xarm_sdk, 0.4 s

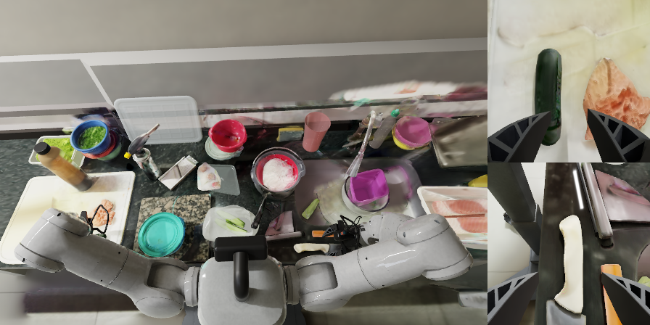R 171 -340 75, 2 58 -82, 100 -2 1, 63. L 249 624 72, 26 25 -93, 96 8 28, 47. Camera -86 -5 1136, 52 -1 -85, -2 -100 0
right.set_servo_cartesian([171.0, -339.8, 75.1, 179.6, -35.3, 89.1])
right.set_gripper_position(598)
left.set_servo_cartesian([248.9, 624.4, 72.1, 163.1, -12.5, 98.5])
left.set_gripper_position(446)

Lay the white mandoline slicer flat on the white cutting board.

right.set_servo_cartesian([170.9, -339.7, 75.1, 179.6, -35.3, 89.1])
right.set_gripper_position(608)
left.set_servo_cartesian([333.5, 513.7, 100.9, 163.5, -4.1, 103.0])
left.set_gripper_position(457)
